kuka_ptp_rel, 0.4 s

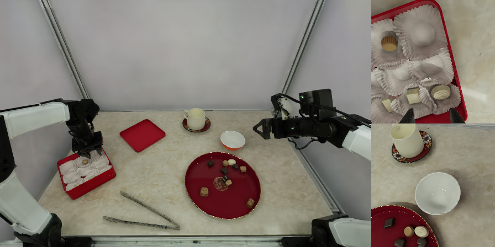R joints 11 63 54 -30 -14 2, 323 -293 237, 69 37 -62, 34 -92 -17, 90. L joints -7 94 70 -60 -2 -29, 310 372 108, 10 3 -99, 38 -92 1, 34. Camera -166 0 666, 77 0 -64, 0 -100 -1

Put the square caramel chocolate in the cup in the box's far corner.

L: PTP_REL {A1 -24.55, A2 -1.66, A3 -2.62, A4 2.50, A5 -6.08, A6 -15.88}
L: GRIP(44.9)
